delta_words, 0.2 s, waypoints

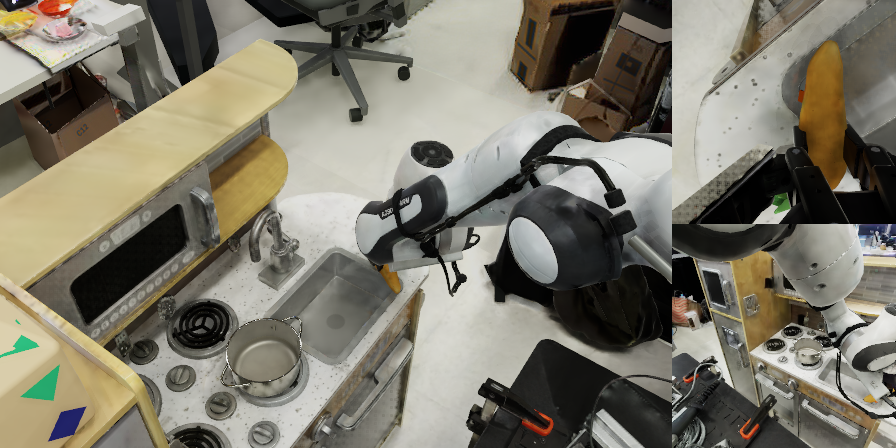R 103 939 851, -13 97 20, -95 -7 -30, 31. Camera 1045, 0 70 72, 100 0 0

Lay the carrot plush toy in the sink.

R left 41 up 18 near 38 tipnear 1 cw 20 tipleft 4 close 31
